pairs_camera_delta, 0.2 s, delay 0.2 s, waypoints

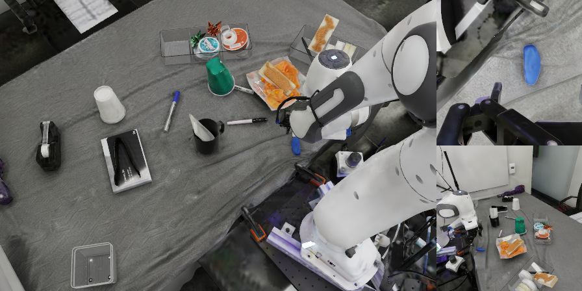R 257 -39 1095, 1 45 89, -99 -9 5, 84. Camera 1055, -1 -45 -89

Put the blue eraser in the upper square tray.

position x=+0 y=+2 z=+2 rotation rx=+0.1 ry=-0.1 rz=-0.6 grip=-4
